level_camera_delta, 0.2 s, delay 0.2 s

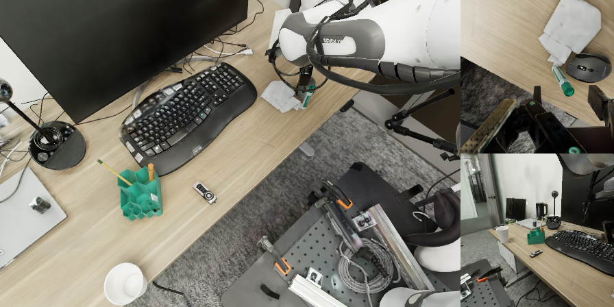R 222 662 588, 9 99 9, 19 -10 98, 56. Camera 857, 1 89 45, 100 -1 0

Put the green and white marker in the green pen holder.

R553537526491516511499
